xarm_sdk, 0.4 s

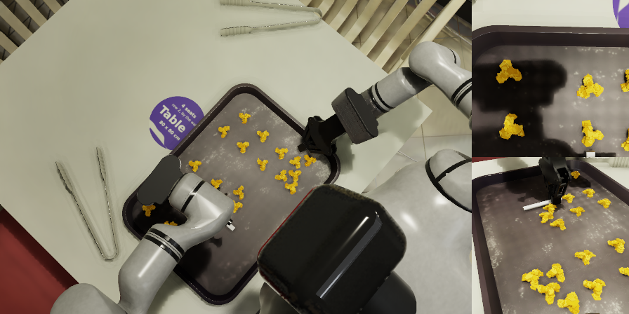R 171 -200 14, 26 62 -74, 92 -38 0, 0. L 234 33 14, 2 -2 -100, 1 -100 2, 8. Camera 142 55 1017, 12 -14 -98, -75 -66 0
right.set_servo_cartesian([170.5, -199.8, 14.2, 180.0, -42.0, 67.5])
right.set_gripper_position(0)
left.set_servo_cartesian([233.6, 33.3, 14.4, 178.7, -0.9, 0.5])
left.set_gripper_position(100)

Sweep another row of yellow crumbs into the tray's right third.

right.set_servo_cartesian([170.5, -200.0, 14.2, 180.0, -42.0, 67.4])
left.set_servo_cartesian([233.0, -10.9, 13.5, 177.8, -0.8, 0.5])
left.set_gripper_position(0)
